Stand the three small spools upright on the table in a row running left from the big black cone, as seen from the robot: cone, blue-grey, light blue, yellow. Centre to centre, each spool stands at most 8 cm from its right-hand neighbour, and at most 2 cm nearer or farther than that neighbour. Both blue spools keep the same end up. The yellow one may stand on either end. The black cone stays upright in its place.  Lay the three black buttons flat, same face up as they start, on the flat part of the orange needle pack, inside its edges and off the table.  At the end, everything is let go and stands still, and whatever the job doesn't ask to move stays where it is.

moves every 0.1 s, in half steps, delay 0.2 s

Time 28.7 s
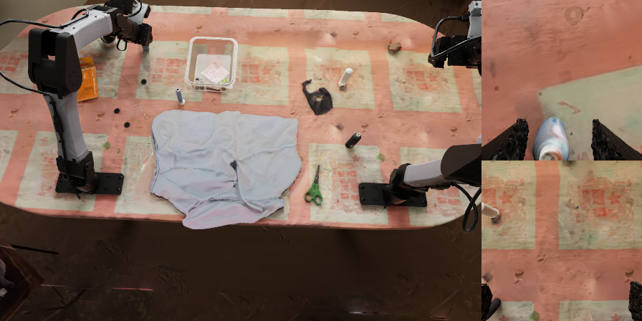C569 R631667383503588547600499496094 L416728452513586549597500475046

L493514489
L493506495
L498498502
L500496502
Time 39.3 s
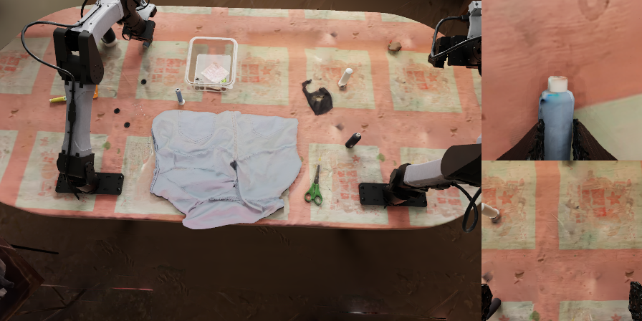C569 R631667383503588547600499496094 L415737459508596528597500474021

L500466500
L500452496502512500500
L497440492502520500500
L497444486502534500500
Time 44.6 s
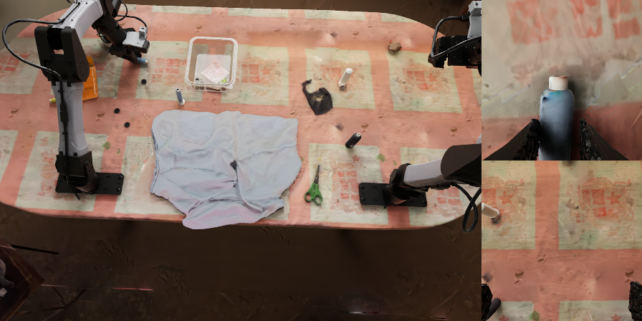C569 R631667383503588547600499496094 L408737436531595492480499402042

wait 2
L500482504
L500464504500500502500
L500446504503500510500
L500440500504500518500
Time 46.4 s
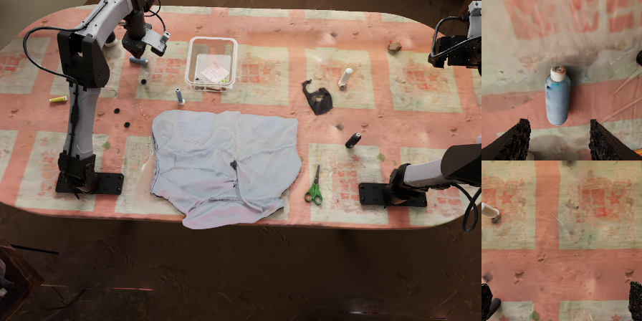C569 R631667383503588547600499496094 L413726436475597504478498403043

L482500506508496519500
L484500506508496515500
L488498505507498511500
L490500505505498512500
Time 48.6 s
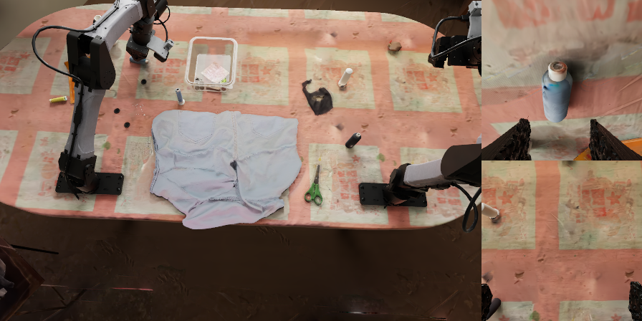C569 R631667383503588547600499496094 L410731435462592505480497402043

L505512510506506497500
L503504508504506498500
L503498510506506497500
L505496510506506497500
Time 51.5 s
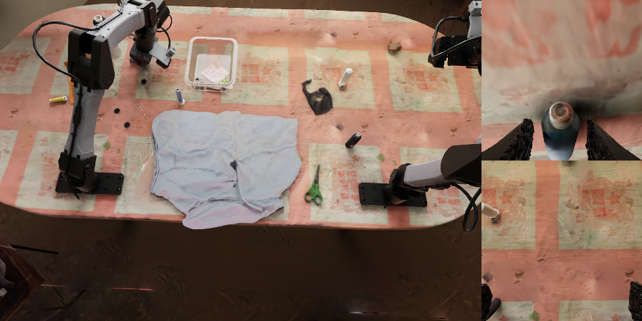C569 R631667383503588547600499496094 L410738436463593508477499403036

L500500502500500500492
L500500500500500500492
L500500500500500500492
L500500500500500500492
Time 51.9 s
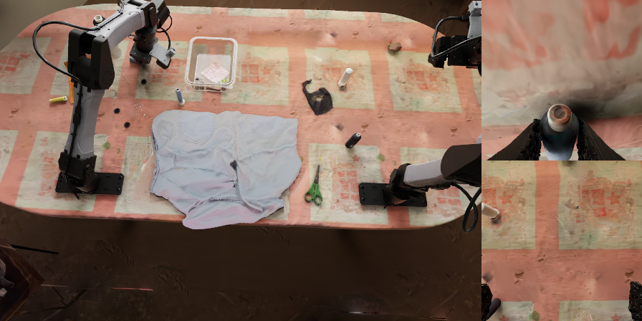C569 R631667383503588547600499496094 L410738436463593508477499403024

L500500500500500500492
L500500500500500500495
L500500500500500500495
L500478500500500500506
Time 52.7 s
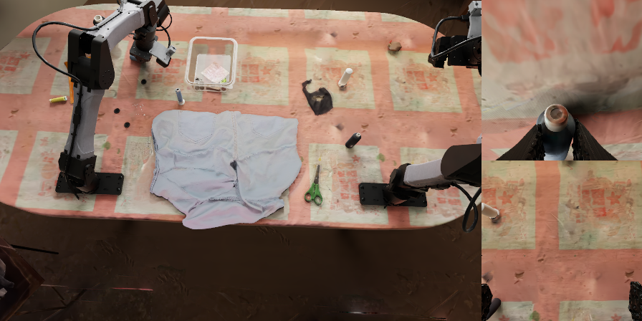C569 R631667383503588547600499496094 L411734438464593510477502403020

L476444476487476473500
L469458473487470465500
L471466471486466461500
L479466472490466457500
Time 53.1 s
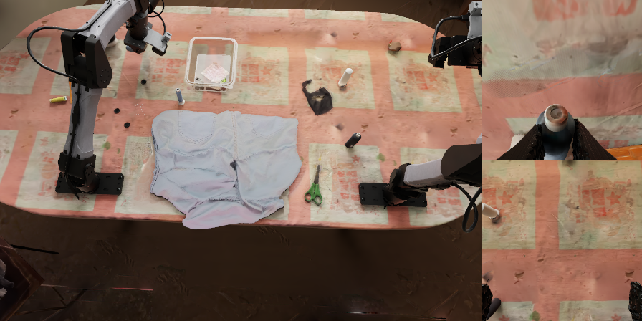C569 R631667383503588547600499496094 L408726439473596507485503401020

L486466475494466454500
L488470475495466452500
L490476477495466452500
L491482487499464452500
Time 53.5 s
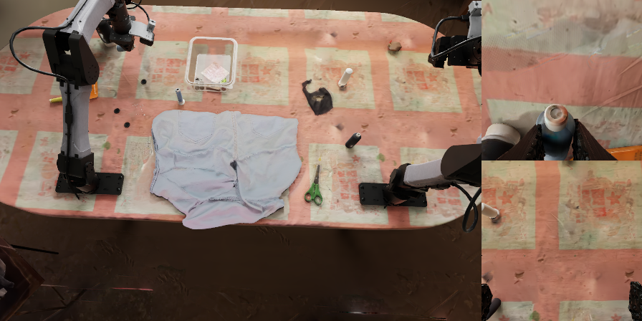C569 R631667383503588547600499496094 L403722437489599502499502400020

L493484495505464449500
L494484499509464449500
L494480505513464448500
L495476513517464450500
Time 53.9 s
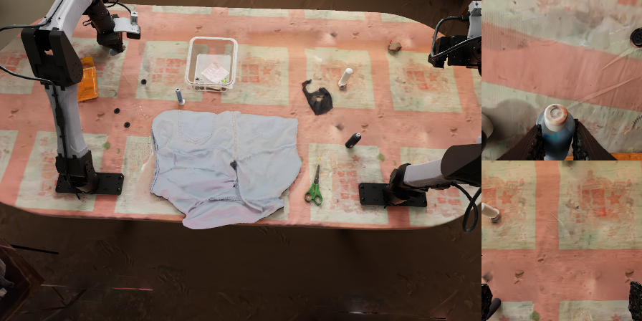C569 R631667383503588547600499496094 L397720433512599500519498402020

L495478515519466450500
L495478515521466450500
L494478517523466451500
L492474521525466451500
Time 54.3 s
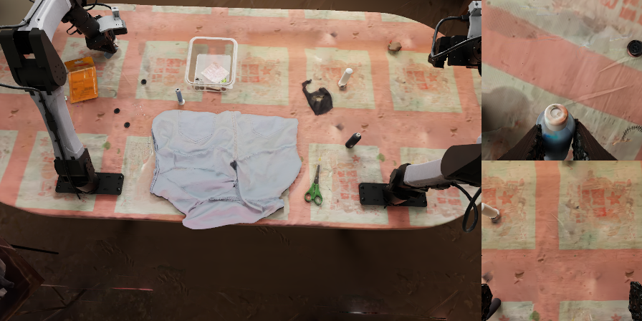C569 R631667383503588547600499496094 L392718431531595510536498407020

L490472525527466451500
L489472527530466453500
L487472527532466453500
L487468527536468454500
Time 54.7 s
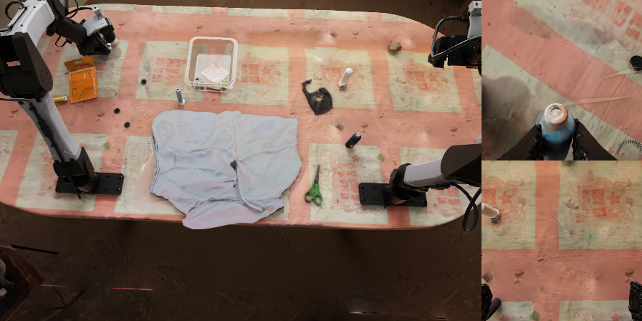C569 R631667383503588547600499496094 L388717430544586524552498414020

L485466532538468456500
L481462534542468458500
L479460536542468458500
L476460539544470459500
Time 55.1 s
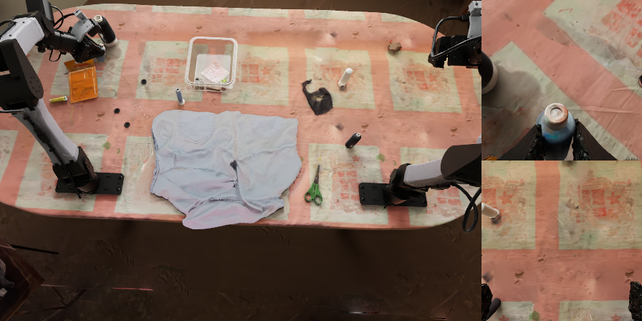C569 R631667383503588547600499496094 L384717430552574543566497425020

L474456541547470463500
L468456543549472465500
L460452546549474469500
L448450563544482476500
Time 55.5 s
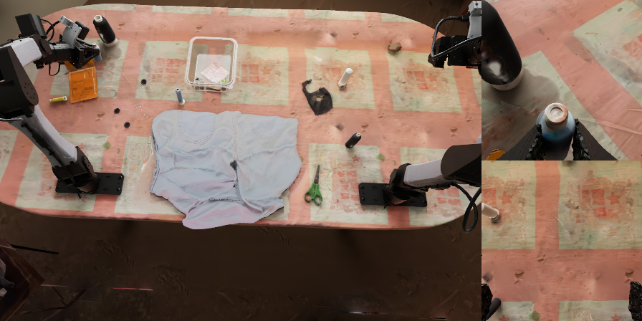C569 R631667383503588547600499496094 L379718431552559562579495438020

L439454576536488482500
L452468567527494485500
L461488574519500488500
L468494582513502491500
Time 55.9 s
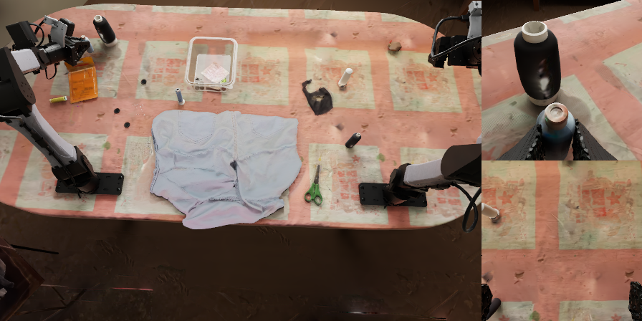C569 R631667383503588547600499496094 L370714439548545575585498447020

L468496588513504493500
L476510583510504495500
L487524574507504493500
L495522553505504493500
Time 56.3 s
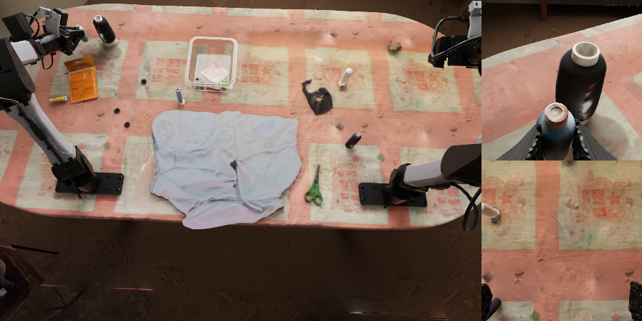C569 R631667383503588547600499496094 L364715451548541577585499448020

L497534534505504493500
L502536522508504495500
L504530522508504497500
L504530518508504497500
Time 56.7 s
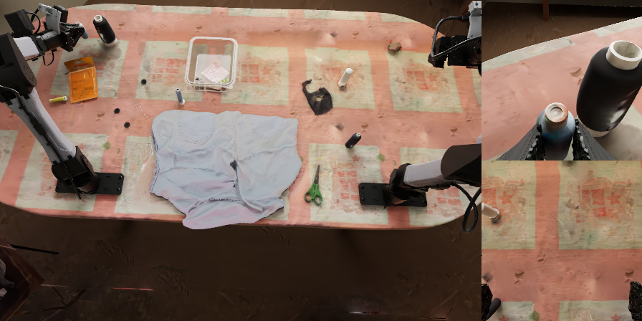C569 R631667383503588547600499496094 L362719455548541577585497448020

L505528514508504497500
L505530514508504495500
L505534510506504495500
L507534507504504496500
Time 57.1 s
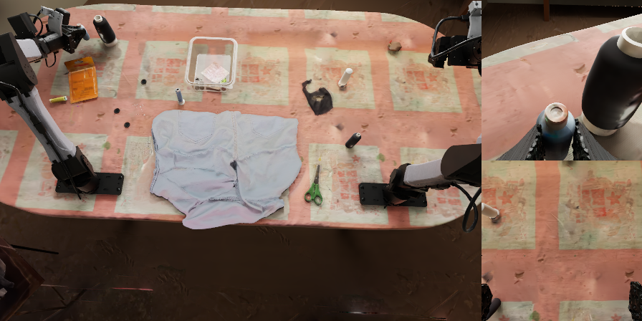C569 R631667383503588547600499496094 L362722456548541578586498448020

L507534505504504496500
L506534503504504496500
L508540503504504496500
L508540501503504494500
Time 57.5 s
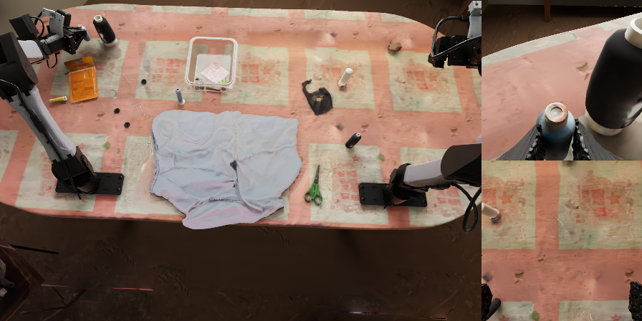C569 R631667383503588547600499496094 L362724457548540578586499448020

L508536501501504494500
L508530499501504494500
L508524501501504494500
L508524501503504494500
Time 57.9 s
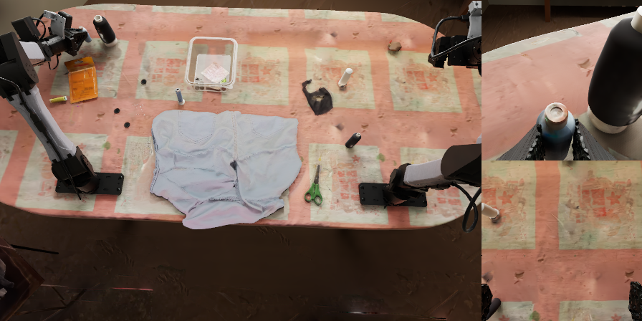C569 R631667383503588547600499496094 L362726457548540578586499448020

L508524501503504494500
L508522499501504494500
L508512497
L504500500
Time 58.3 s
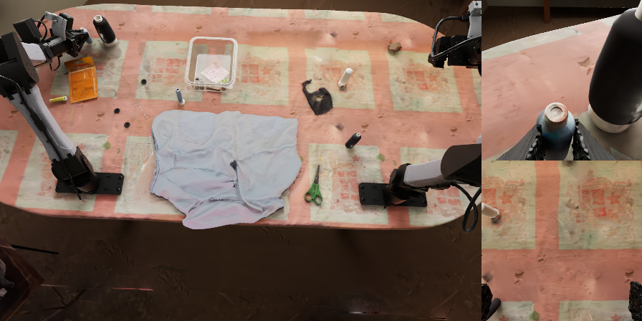C569 R631667383503588547600499496094 L362729457549539578585498448020

L502496500
hold
hold
hold
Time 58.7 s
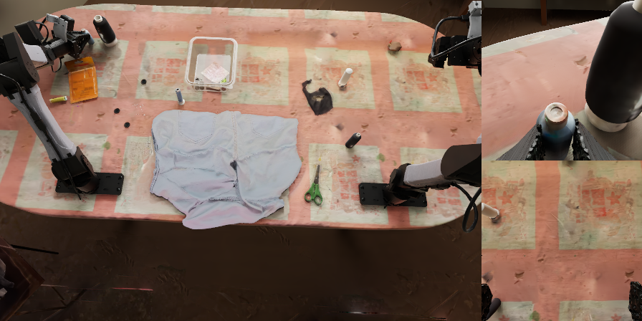C569 R631667383503588547600499496094 L363728457550537578584498447020

hold
L500500500498500500521
L500500500498500500521
L500500500498500500512
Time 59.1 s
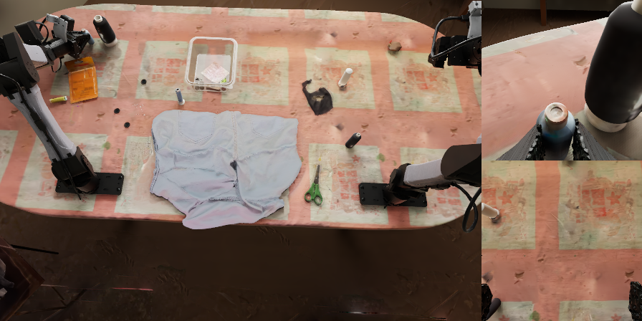C569 R631667383503588547600499496094 L363728457550537578584498447024

hold
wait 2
L495484494
L491466489
L492438477
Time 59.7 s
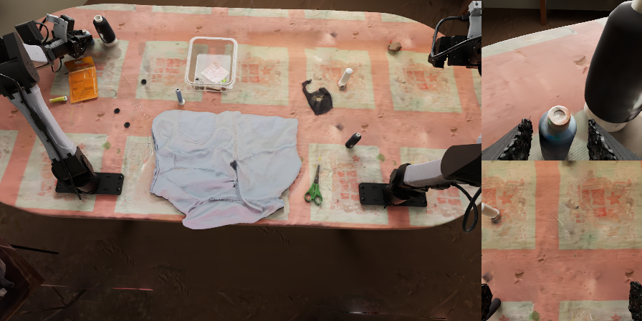C569 R631667383503588547600499496094 L363729457551538577584497447040

L495408468503500506500
L511390451501502510500
L528394437495502515500
L547428429487502515500
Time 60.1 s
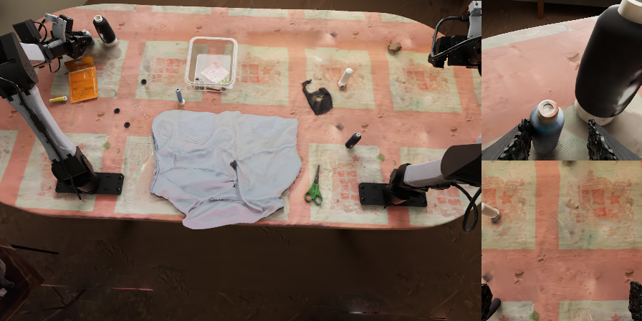C569 R631667383503588547600499496094 L363725454551540576584494447040

L555464426480500518500
L565488429476500518500
L570494431476500518500
L564490433478498520500
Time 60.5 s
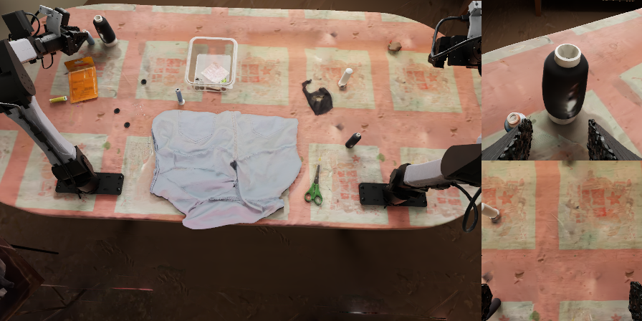C569 R631667383503588547600499496094 L372713443550548572583496445040

L560486436480496520500
L560486438480496522500
L560490436480494522500
L558492436478494520500
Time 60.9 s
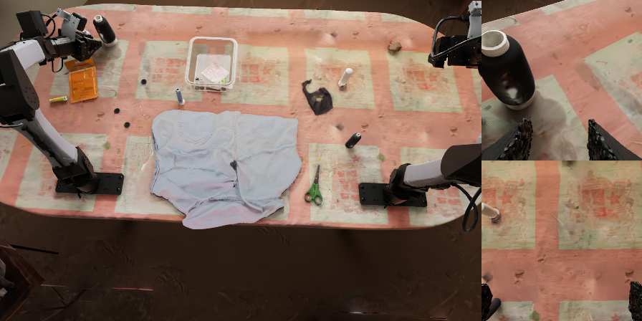C569 R631667383503588547600499496094 L384712434548559565582496443040

L558496436478492518500
L556496438478490518500
L556498438478490518500
L556498438478490520500
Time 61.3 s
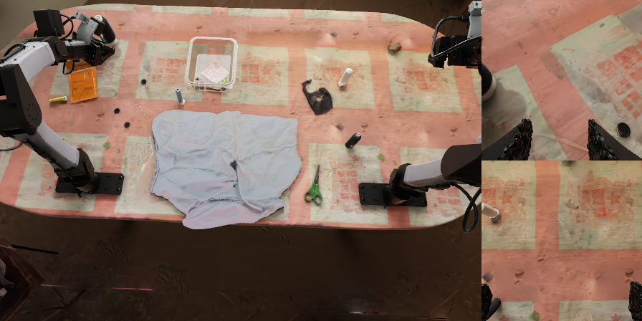C569 R631667383503588547600499496094 L397711425544569558581497441040

L552498441478488520500
L552498441478488520500
L551496445480488520500
L549488451484486520500
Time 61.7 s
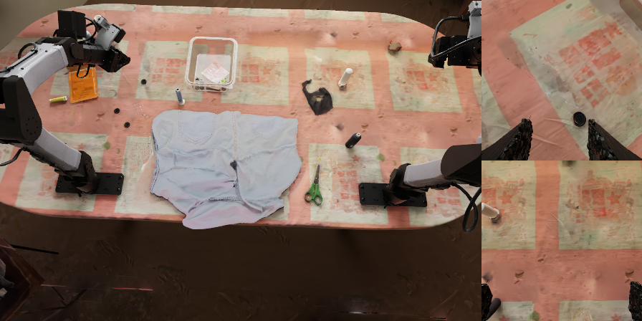C569 R631667383503588547600499496094 L409712417540577549580497440040

L550480457486486519500
L553470465492486517500
L555472468494486517500
L553480469493486515500
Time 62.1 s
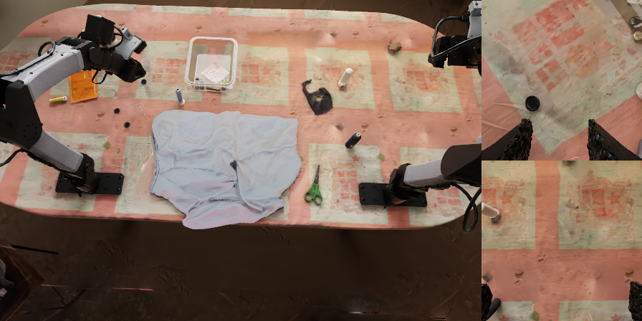C569 R631667383503588547600499496094 L423714406533587537579496439040

L555488470493486513500
L556496474495486513500
L552500479497486510500
L533496491501486510500
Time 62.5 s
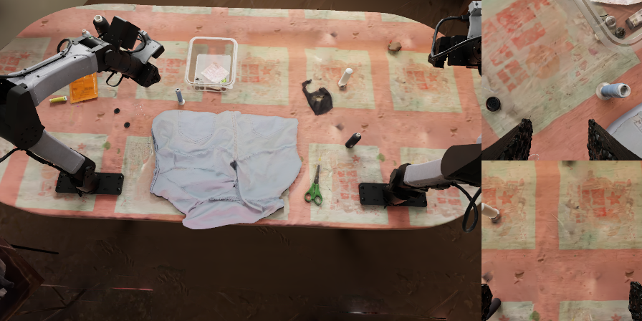C569 R631667383503588547600499496094 L434713400530589533579496439040

L524494500505486508500
L520492504507486505500
L524492504507488505500
L523492506508490503500
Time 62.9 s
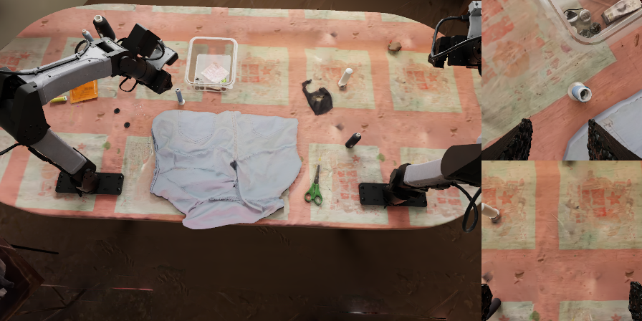C569 R631667383503588547600499496094 L443715395526592530580497440040

L519488512508490503500
L514486515510492501500
L514488517510492501500
L514490517510494501500
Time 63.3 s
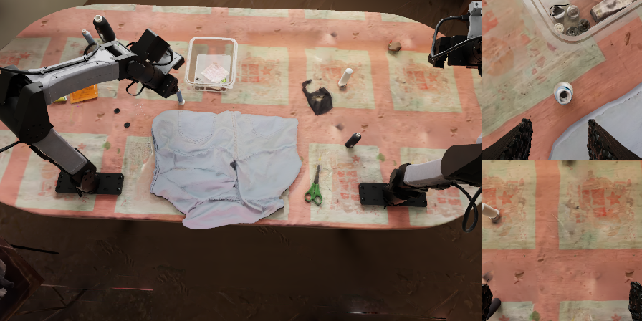C569 R631667383503588547600499496094 L446717393525592529581497441040

L516492517510494501500
L516492519512494501500
L512486523514494499500
L509482525514494499500
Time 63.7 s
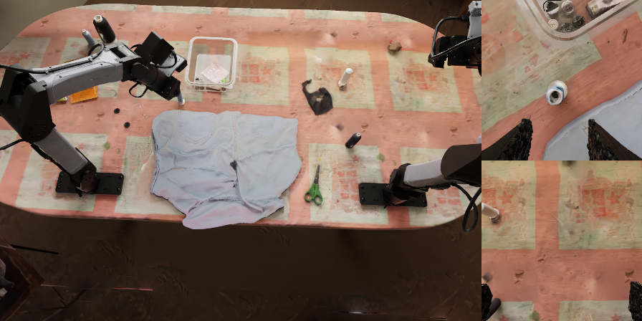C569 R631667383503588547600499496094 L448718392524593528581497442040

L505482526514494499500
L504482524512494499500
L504482524512494501500
L504482524512494501500
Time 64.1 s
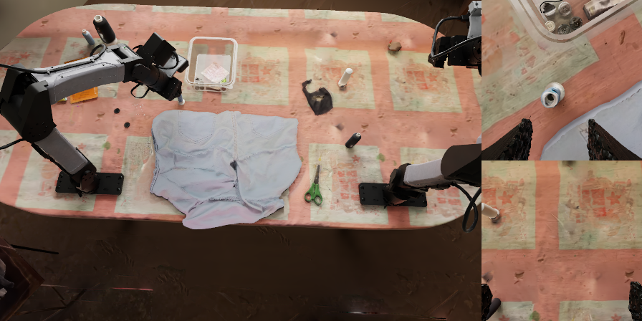C569 R631667383503588547600499496094 L448718392524593529581497442040

L504484522512496499500
L506486516510496499500
L503492510
L502494504
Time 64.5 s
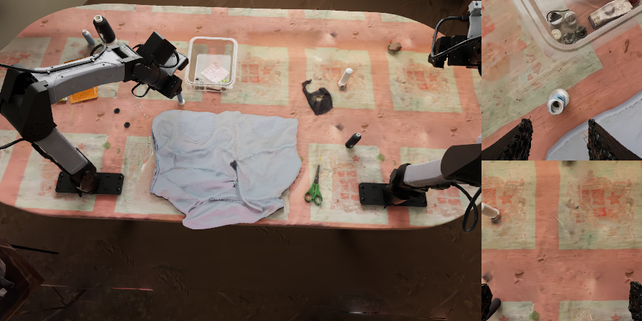C569 R631667383503588547600499496094 L448717394523591533583500444040

L502494502
hold
hold
hold
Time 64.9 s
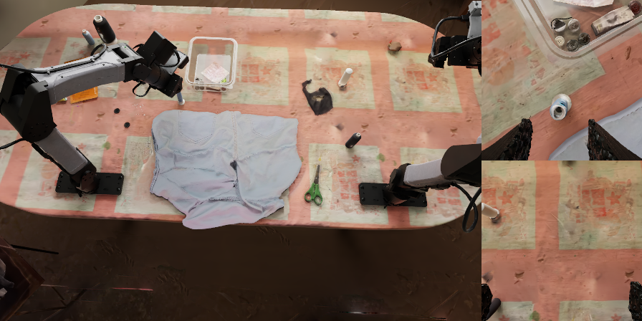C569 R631667383503588547600499496094 L449716395523591535583501444040

hold
L500510500
L500520502498502498500
L500538502
L500554502
L496558496492502503500
L491560495490504505500
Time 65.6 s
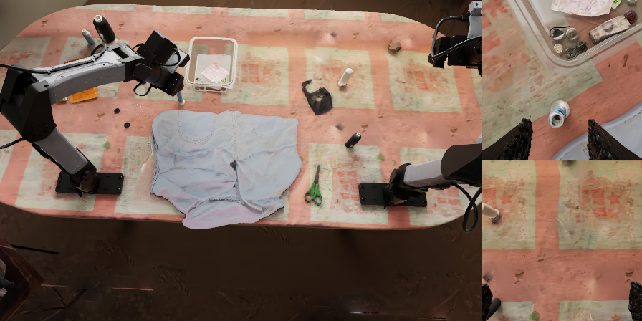C569 R631667383503588547600499496094 L450717397525589537583500444040

L491554495492504503500
L491552493494504503500
L489552491492504505500
L489544491492504505500
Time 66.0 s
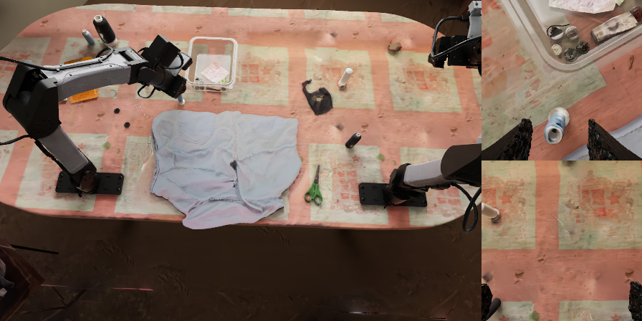C569 R631667383503588547600499496094 L451722397524590536583500444040

L489542491492504503500
L489544489492504503500
L487548489492504505500
L487548489492504505500
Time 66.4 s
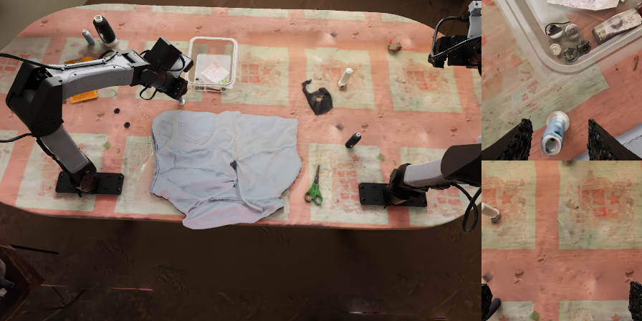C569 R631667383503588547600499496094 L452724398524590536583500444040

L487542487492504505500
L485534487492504505500
L485530487492504505500
L485530487492504505500
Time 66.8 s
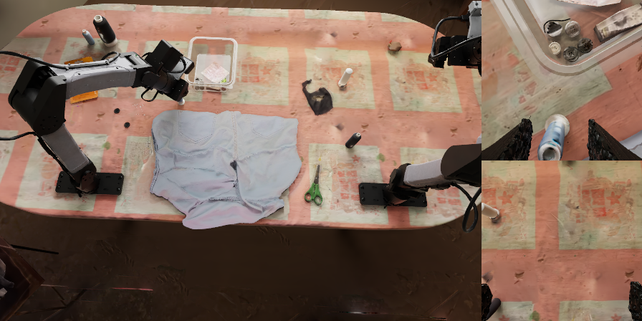C569 R631667383503588547600499496094 L452726398524590536583500444040

L485530485492504505500
L487528487492504503500
L491518491494504503500
L498506496
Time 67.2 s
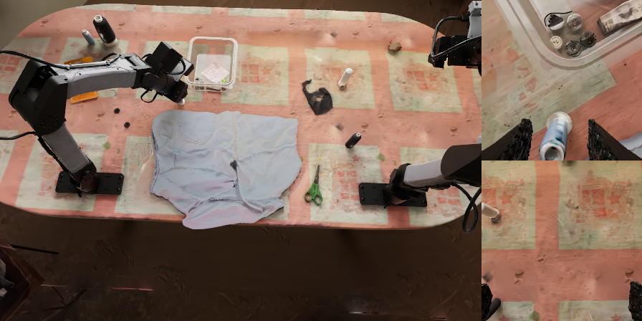C569 R631667383503588547600499496094 L450729397523591534582501443040

hold
hold
hold
hold
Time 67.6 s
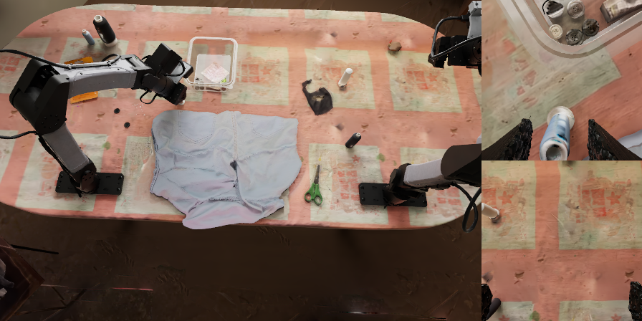C569 R631667383503588547600499496094 L450730396523592533582500442040

L500498500500498500495
L500498500500498500495
L500498500500498500492
L500500500500498500492
L500500500500498500492
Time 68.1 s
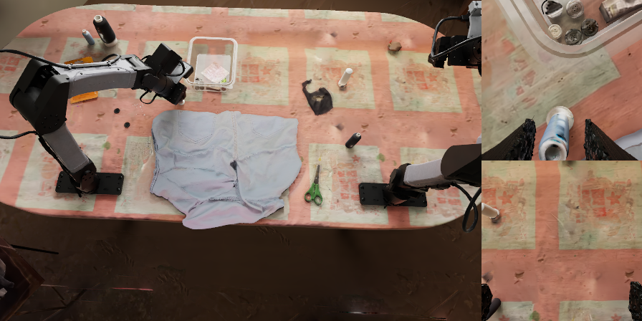C569 R631667383503588547600499496094 L450730396523592532582500442034

L500498500500500500492
L500500500500500500492
L500498500500500500492
L500500500500500500492
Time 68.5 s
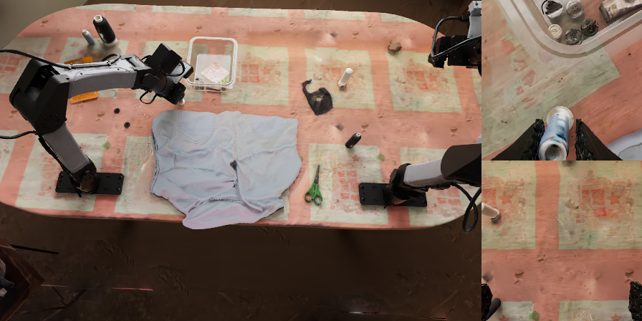C569 R631667383503588547600499496094 L450730396523592532582500442023

L500498500500500500492
L500500500500500500493
L500498500500500500494
L500498500500500500495
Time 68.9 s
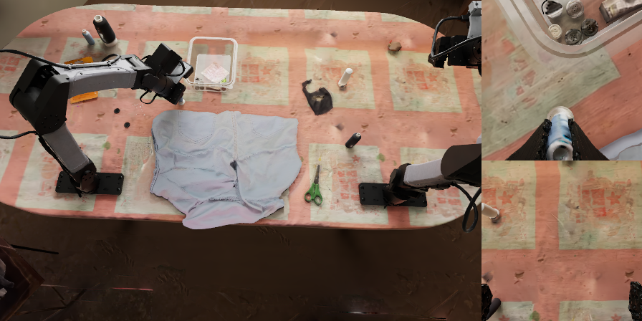C569 R631667383503588547600499496094 L450730396523592532582500442014

L500498500500500500495
L500480500500500500506
L498462500
L482440506500496500500
L469420515502492498500
